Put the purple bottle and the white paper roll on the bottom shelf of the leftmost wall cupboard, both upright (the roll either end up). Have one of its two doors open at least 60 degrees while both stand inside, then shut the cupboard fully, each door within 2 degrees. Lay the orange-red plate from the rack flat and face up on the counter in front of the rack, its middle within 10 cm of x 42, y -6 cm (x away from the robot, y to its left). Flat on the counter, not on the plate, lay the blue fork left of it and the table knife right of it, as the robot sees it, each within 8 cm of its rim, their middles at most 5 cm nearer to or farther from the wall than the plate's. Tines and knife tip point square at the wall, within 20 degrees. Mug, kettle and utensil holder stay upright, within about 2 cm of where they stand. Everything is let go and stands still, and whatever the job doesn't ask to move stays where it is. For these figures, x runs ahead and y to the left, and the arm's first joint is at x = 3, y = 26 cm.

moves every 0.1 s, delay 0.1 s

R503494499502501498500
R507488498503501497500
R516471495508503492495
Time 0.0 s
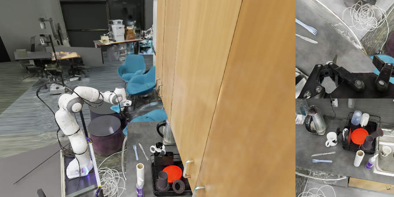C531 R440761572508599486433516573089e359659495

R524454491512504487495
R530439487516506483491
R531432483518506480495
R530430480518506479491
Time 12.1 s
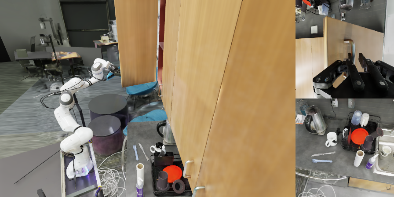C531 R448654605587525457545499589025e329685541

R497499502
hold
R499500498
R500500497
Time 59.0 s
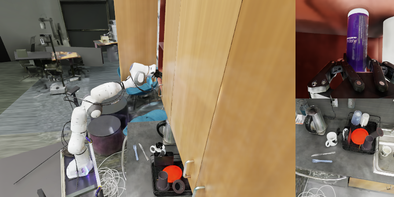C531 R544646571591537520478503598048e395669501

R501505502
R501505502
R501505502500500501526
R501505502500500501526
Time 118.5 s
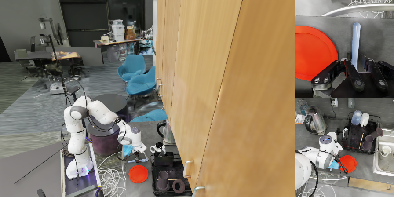C531 R473800485501600500490500600033e381662487

R502461510499514501500
R505465515499521502500
R507471518498524503500
R508477518498526503500
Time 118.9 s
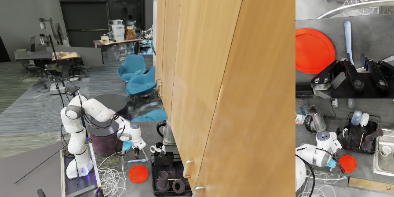C531 R475791489503600502503498600033e375660487

R509481518498527503500
R510484518498528503500
R510486519497528504500
R510489520497528504500
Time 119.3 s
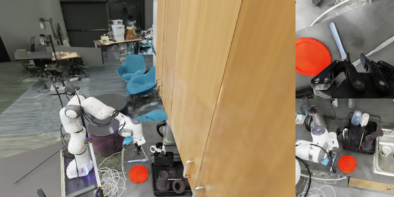C531 R477785495503600502529497596033e373660488

R510492520497528504500
R511497520497528504500
R512501519497528504500
R513507519497528504500
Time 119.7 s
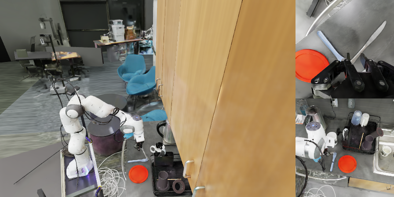C531 R479782501503600503554496584033e373660489

R514512520497528504500
R515515521497528504500
R516518521497528504500
R517519521497527503500
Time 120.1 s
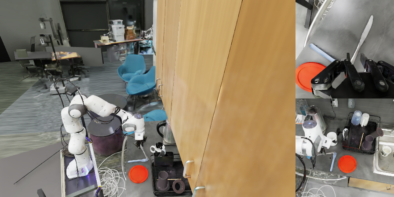C531 R481783507502600503575497566033e376661490

R517520520497526503500
R515517514497519502500
R514518510497513501500
R513519506497508501500
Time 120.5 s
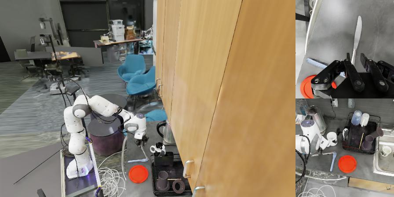C531 R483787513500600503588499548033e381662492

R512520504497506501500
R511519504497504500500
R511518504497504500500
R510517504497503500500
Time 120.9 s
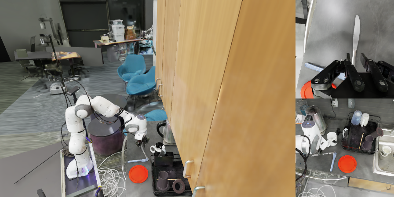C531 R484790513500600503590499543033e384663493

R510516503497502500500
R509516502497501500500
R509514502497501500500
R508512502
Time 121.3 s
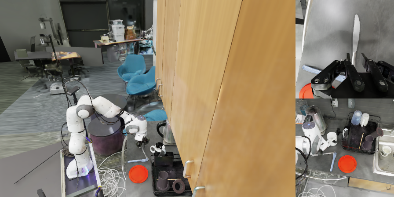C531 R484793514500600502591499542033e386664493

R508509502
R508508502
R508507502
R508507502
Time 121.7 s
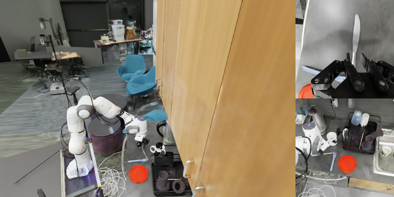C531 R484794514500600502591499542033e387664493

R507507502
R506505501
R505503500
R503501498
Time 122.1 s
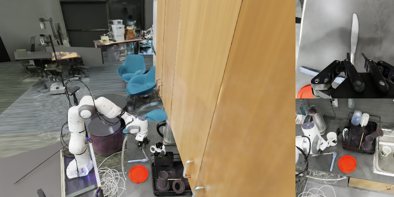C531 R486796515500600500591500541033e389665494

R501499498
R499498498
R498498499
R497498500
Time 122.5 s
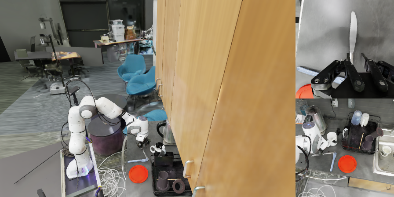C531 R487796514500600500591500541033e390666494

R497498500
R497498500
R498498499
R498498499
R498498499
R498498499
R497498499
R497499499
R497499499
R497500499
R497500499
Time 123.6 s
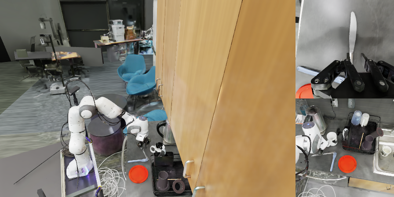C531 R487796514500600500591500541033e390666494

R497500499
R498500499
hold
hold
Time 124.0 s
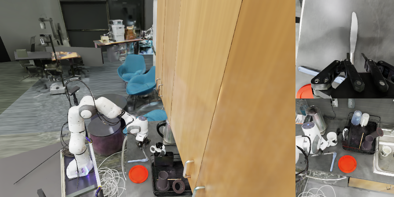C531 R487796514500600500591500541033e389665494

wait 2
R499503500
R498506501
R498507501
R499509501
R500510502
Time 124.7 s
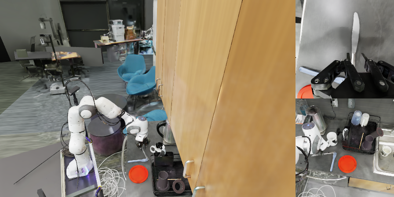C531 R485796514499600500591501541033e389665494

R502510502
R503512503
R505513503
R506514503
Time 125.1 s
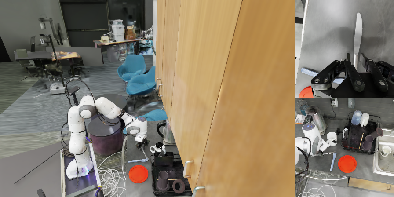C531 R484798514498600499591502541033e389665494

R507514504
R508513504
R508513504
R508513504
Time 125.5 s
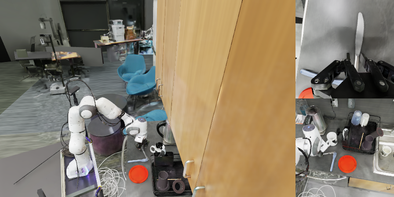C531 R483799513498600499591502541033e390666494

R508513504
R508513504
R508513504
R508512504
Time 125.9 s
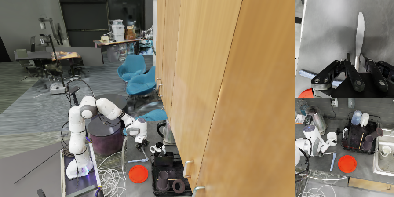C531 R484800513498600499591502541033e391666494

R508512504
R508512504
R508511504
R508511504
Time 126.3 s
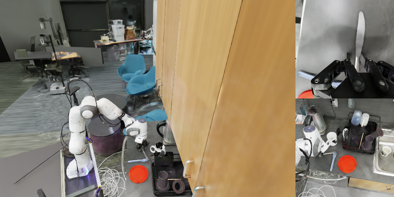C531 R484801513498600499591502541033e391666495

R508510504
R508509504
R508508504
R508508504
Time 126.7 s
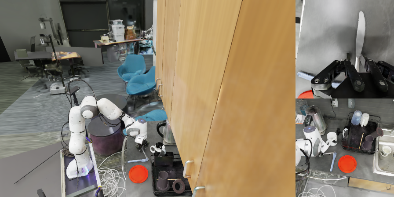C531 R484802514498600499591502541033e392666495

R507508503
R505506503
R503506502
R503506502
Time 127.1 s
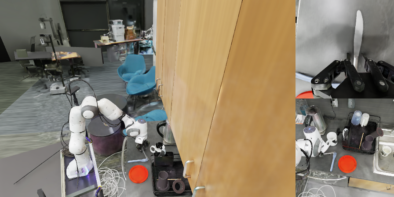C531 R485803514500600500591500541033e392667495

R502506502
R502505502
R502504501
R501504501500499501468
R501504501500499501468
R501505501500499501471
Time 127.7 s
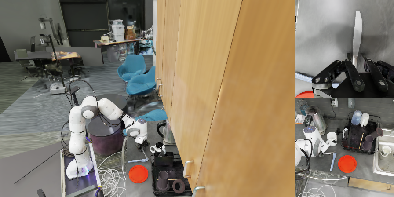C531 R485802514500600500591500541025e392667495

R500500500500500500500
R500500500500500500508
R500500500500500500508
R500500500500500500508
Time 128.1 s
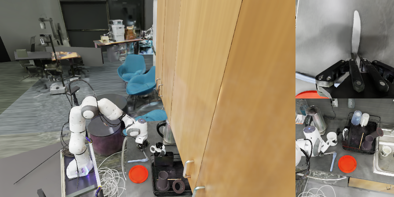C531 R486802514501600500591499542016e392667495

hold
R498500499
R498500499
R498500499500500501480
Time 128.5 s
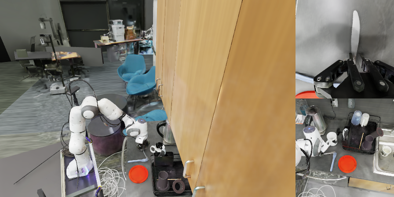C531 R486802514501600500591499542021e393667495

R498500499500500501480
R498500499500500501483
R496497498500500501488
R496497498500500501488
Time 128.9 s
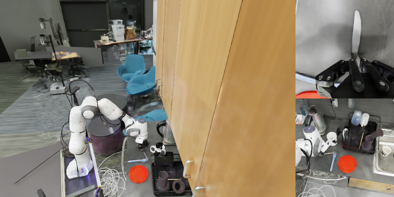C531 R486802514501600500591499542013e393667495

R496497498500500501488
R496497498
R496497498
R496497498
R496497498
R496495501
R496494504
R495493511
R494493517
R494482520
R495472521
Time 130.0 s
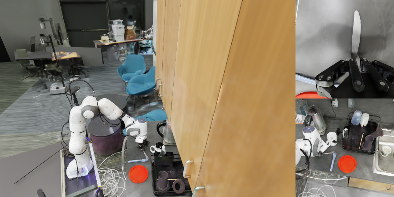C531 R485802516501600500590499543012e392667495

R497462517
R500455513
R500462508500503499490
R500472505500503499490
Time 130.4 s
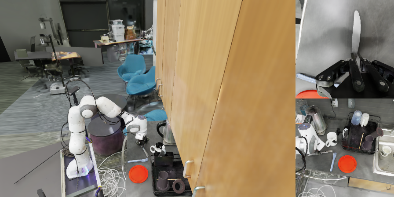C531 R485796521500600500590500544012e389665495

R500482503
R499489503
R499491503
R500491503
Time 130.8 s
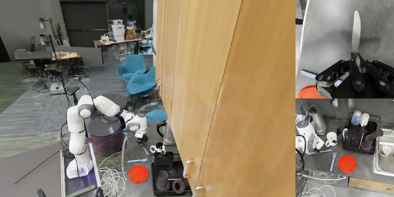C531 R485793521500600500590500543012e387664495

R500492503
R501494501
R501497500
hold
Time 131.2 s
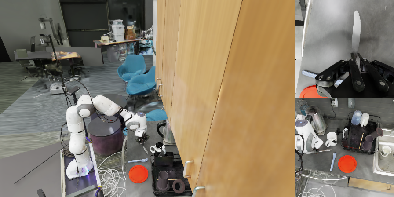C531 R484790522501600500591499541012e385664495

R501502499
R501502499
R501502499
R501502499
R501502499
R501502499
R501502499
R501502500
R501502500
R501502500
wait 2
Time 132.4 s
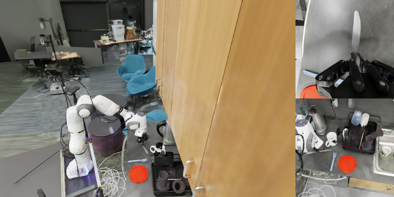C531 R484790521500600500591500541012e385664495

hold
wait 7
R499499494500502500490
R498499487500505500490
R495497473500511500490
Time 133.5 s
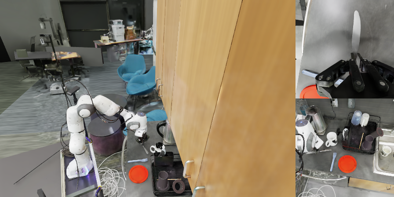C531 R485790521500600500591500541012e386664495

R492496462500517500490
R489495461500517500490
R485493457500518500490
R482490455500520499490
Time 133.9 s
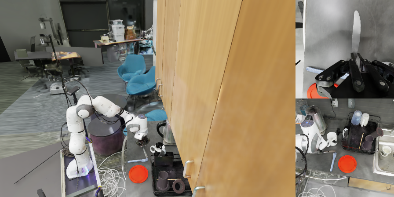C531 R486791512500600500596500529012e385664493

R481489457500519499490
R479490455500521499490
R479491454500522499490
R480492461500519499490
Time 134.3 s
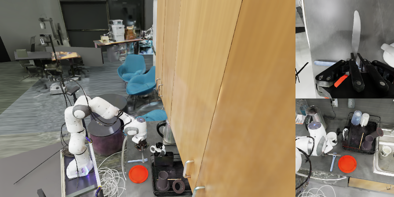C531 R484790501500600499599500513012e383663490

R480493459501521499490
R480494458501523499490
R482495468501519499490
R482497467500521499490
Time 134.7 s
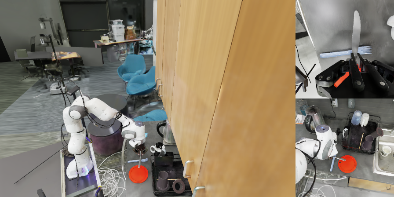C531 R481789488500600499600500493012e379662488

R482498466500523499490
R481500462500527499490
R481501459500528499490
R482501458500529498490
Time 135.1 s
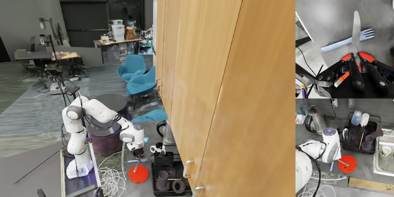C531 R478790476499600499595501469012e378661486

R483501460500529498490
R484501461500529498490
R486501461500529497490
R488500460500529497490
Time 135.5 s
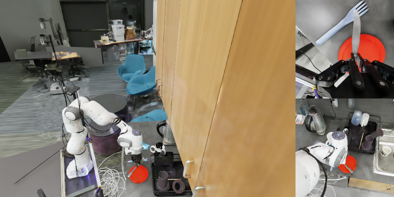C531 R474791464498600499583501444012e378661484

R491500460500530497490
R494499459500530497490
R498499459500530497490
R503498459500529497490
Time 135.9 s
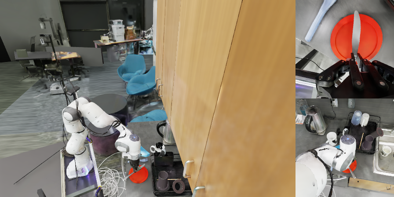C531 R471791451498600499563501423012e377661481

R507497458500530498490
R509497458500530498490
R510498458500530499490
R511499460501530499490
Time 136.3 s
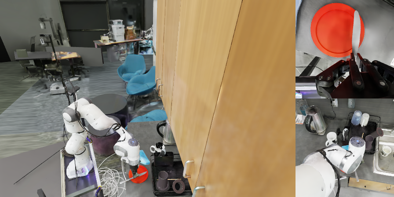C531 R472789438499600497540498408012e379662479

R512501462502529500490
R516511475503522500490
R519519487503515500490
R520524497503509500490
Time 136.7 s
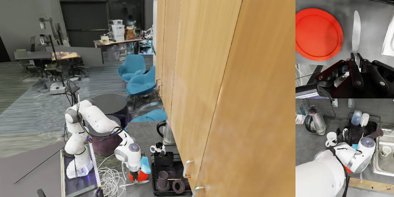C531 R474790426500600496517496401012e384664477

R519524502503506500490
R517519503502505499490
R516515503502504498490
R515512503502504498490
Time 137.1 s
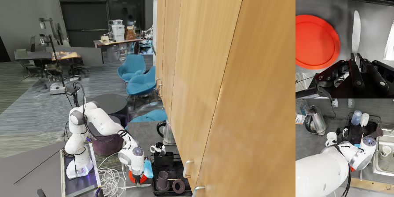C531 R478796425497600497513498401012e392667476

R514511504502503497490
R513510504502503497490
R512510504502503497490
R511509504502503497490
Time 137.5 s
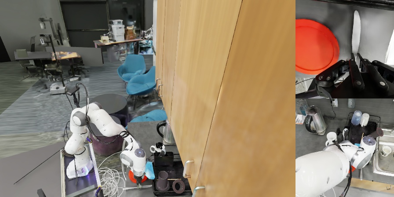C531 R480798425496600497512498401012e395669476

R511509504502503496490
R510507504502503496490
R508505504502503496490
R507503504502503497490
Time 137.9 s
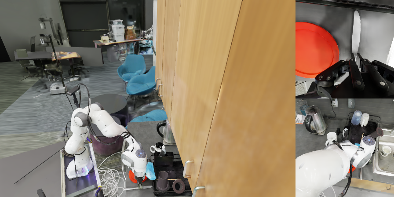C531 R481800425496600497512498401012e397670476

R506501504502503497490
R506501504502503497490
R505501504502503497490
R504501503502502497490
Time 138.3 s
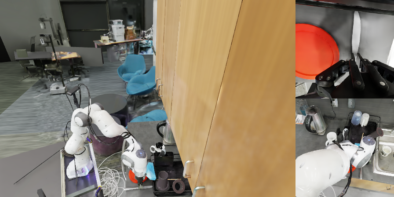C531 R482801426497600498512498401012e398670476

R502501501
hold
hold
hold
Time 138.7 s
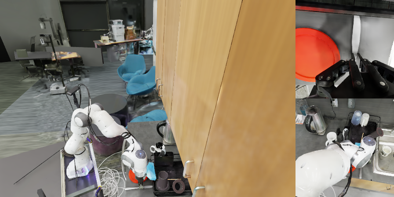C531 R483801426499600499509499400012e398670475

R499501501
R499501501
R498501501
R498500501
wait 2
R499499500500500500520
R499499500500500500520
